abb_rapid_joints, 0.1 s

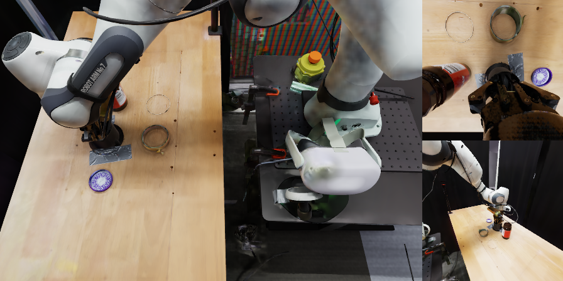R joints 16 45 -8 -89 8 127 -1, 657 114 39, -14 -1 -99, -9 100 0, 16. Camera 315 471 743, 4 -45 -89, -100 -7 -1
MoveAbsJ [16.3,44.9,-8.3,-89.0,8.1,127.1,-1.0], vmax, fine, tool0;
g_MoveTo 15.7;

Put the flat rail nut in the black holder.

MoveAbsJ [16.5,42.3,-8.8,-89.3,7.6,124.8,-0.7], vmax, fine, tool0;
g_MoveTo 19.9;
